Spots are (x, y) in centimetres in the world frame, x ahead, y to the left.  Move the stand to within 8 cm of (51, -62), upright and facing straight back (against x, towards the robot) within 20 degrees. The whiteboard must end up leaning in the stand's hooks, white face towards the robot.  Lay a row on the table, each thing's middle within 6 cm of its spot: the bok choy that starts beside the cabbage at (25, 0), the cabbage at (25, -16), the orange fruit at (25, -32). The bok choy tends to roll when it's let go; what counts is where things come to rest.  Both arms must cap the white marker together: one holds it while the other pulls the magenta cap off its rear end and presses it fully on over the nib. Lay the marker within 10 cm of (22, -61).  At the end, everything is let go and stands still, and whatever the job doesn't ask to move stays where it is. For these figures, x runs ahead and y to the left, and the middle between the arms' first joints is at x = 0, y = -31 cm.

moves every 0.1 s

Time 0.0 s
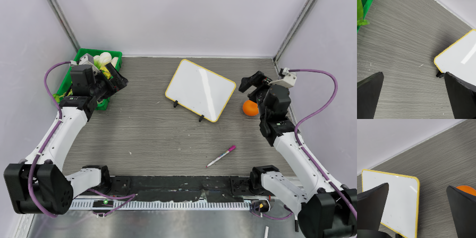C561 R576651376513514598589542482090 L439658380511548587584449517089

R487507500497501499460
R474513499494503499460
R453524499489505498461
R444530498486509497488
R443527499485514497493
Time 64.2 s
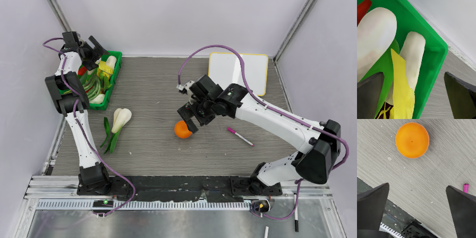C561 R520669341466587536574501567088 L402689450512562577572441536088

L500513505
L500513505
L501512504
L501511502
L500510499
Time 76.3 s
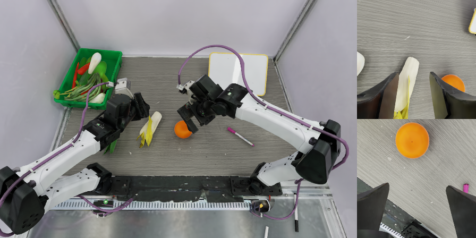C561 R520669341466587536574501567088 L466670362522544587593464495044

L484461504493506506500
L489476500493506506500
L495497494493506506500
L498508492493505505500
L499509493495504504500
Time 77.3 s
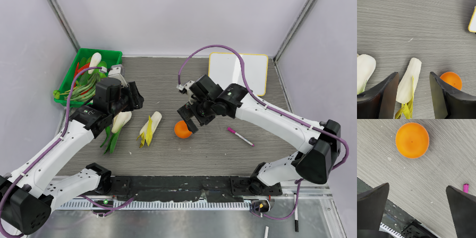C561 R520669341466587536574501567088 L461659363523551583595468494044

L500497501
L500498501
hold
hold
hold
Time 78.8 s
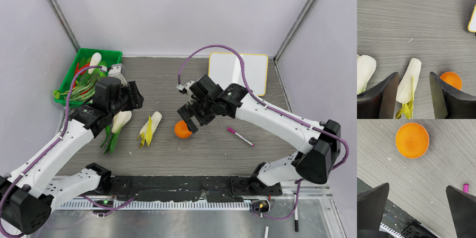C561 R520669341466587536574501567088 L461659364523551583595469493044

done
